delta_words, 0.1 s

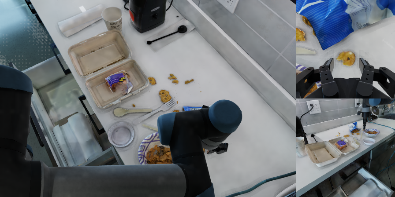R 181 780 213, 0 100 1, 94 0 -35, 52. Camera 815, 0 89 46, 100 0 0

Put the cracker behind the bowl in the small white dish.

R down 4 away 2 tipaway 0
